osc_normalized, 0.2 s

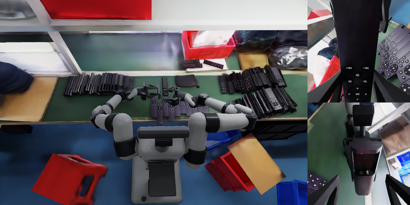R 369 -53 213, 28 93 -23, 62 1 78, 63. L 419 -8 178, -2 -100 1, -62 0 -79, 41. Camera -184 47 1194, 45 -3 -89, -4 -100 1

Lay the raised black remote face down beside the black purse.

[-0.004, -0.003, -0.005, 0.000, 0.000, 0.000, -0.42, -0.001, -0.003, -0.002, 0.000, 0.000, 0.000, 0.33]
